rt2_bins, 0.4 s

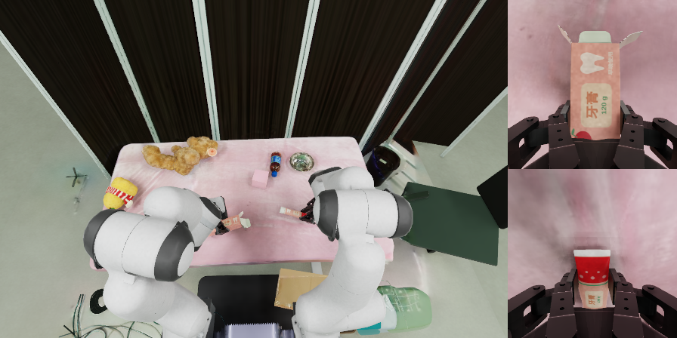R 436 -232 33, 11 48 -87, -97 23 0, 31. L 350 131 82, 9 -41 -91, -96 -27 3, 43. Camera -116 16 1197, 57 0 -82, 3 -100 2

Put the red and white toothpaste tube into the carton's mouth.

0 126 135 159 122 129 131 255 132 129 135 116 125 121 245
